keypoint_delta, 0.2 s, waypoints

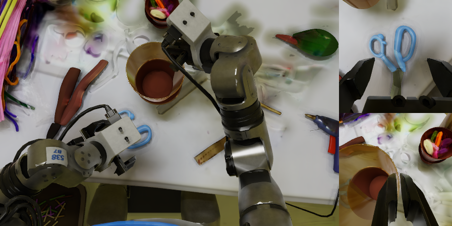R 33 567 202, -61 72 32, 60 16 78, 6. L -64 649 25, 37 89 26, 55 1 -84, 79. Camera 704, 6 99 13, 100 -6 0

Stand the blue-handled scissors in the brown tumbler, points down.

R500497502503500506496498496 L496500503496501509497498498
